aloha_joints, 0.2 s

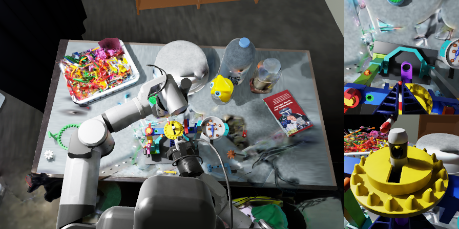R joints -12 -28 45 -114 29 36 -38, 433 -19 212, 87 41 -29, 43 -91 0, 20. L joints -99 27 -70 -62 81 88 15, 483 13 309, 21 6 -98, 29 -96 1, 6. Camera 39 -12 1326, 40 0 -91, 5 -100 2
[-1.725, 0.471, -1.223, -1.073, 1.409, 1.533, 0.255, 0.06, -0.211, -0.488, 0.794, -1.984, 0.498, 0.636, -0.658, 0.19]

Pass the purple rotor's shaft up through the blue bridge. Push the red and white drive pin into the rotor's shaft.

[-1.732, 0.437, -1.227, -1.029, 1.404, 1.527, 0.266, 0.00, -0.211, -0.488, 0.794, -1.984, 0.498, 0.636, -0.658, 0.05]
